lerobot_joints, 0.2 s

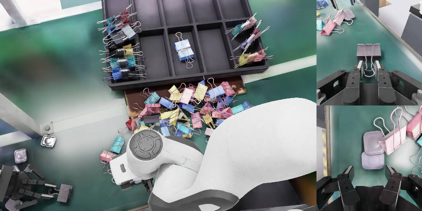R joints 34 21 17 -139 -9 162 -83, 295 99 36, -2 7 -100, 100 9 -2, 59. L joints -85 -53 123 -132 18 115 89, 328 396 30, -31 -72 -62, -90 43 -4, 22. Camera 158 89 936, 36 -10 -93, -27 -96 0
{"right_j1.pos": 33.8, "right_j2.pos": 21.5, "right_j3.pos": 17.3, "right_j4.pos": -138.7, "right_j5.pos": -8.5, "right_j6.pos": 161.5, "right_j7.pos": -82.7, "right_grip.pos": 70, "left_j1.pos": -84.7, "left_j2.pos": -53.4, "left_j3.pos": 123.4, "left_j4.pos": -131.9, "left_j5.pos": 18.2, "left_j6.pos": 114.6, "left_j7.pos": 89.0, "left_grip.pos": 26}

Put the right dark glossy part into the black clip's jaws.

{"right_j1.pos": 35.6, "right_j2.pos": 24.9, "right_j3.pos": 15.3, "right_j4.pos": -136.7, "right_j5.pos": -10.7, "right_j6.pos": 163.9, "right_j7.pos": -81.4, "right_grip.pos": 70, "left_j1.pos": -87.8, "left_j2.pos": -54.6, "left_j3.pos": 126.9, "left_j4.pos": -130.6, "left_j5.pos": 21.2, "left_j6.pos": 118.2, "left_j7.pos": 87.8, "left_grip.pos": 0}
